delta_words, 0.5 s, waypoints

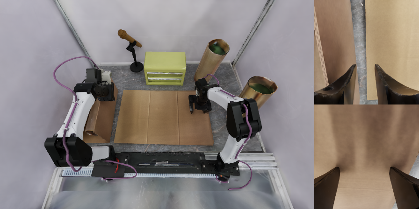R 241 833 414, -1 98 18, 100 1 0, 79. L -289 676 427, 4 85 53, 100 -2 -4, 28. Camera 853, -3 87 49, 100 3 0

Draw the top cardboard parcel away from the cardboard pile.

R right 2 down 7 near 4 tipnear 1 open 1 L left 55 up 1 away 7 tipaway 2 ccw 1 tipleft 1 open 1
